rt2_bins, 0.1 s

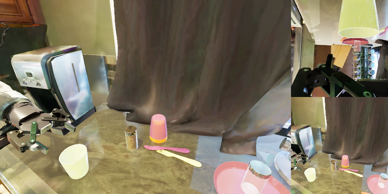R 230 70 135, 15 -89 -44, 98 17 -2, 88. Camera 84 -297 405, 79 45 -42, 48 -87 -3

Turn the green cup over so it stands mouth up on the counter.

0 129 128 129 128 126 128 0
